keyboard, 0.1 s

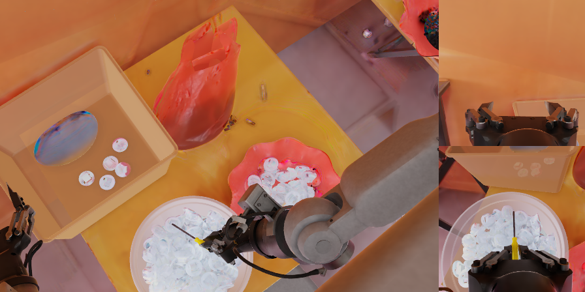R -28 1036 184, -58 81 7, 51 29 81, 11. L -387 867 225, -48 25 84, 86 -2 50, 88. Camera 1138, 0 94 34, 100 0 0

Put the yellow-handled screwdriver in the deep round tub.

R> r1 z15
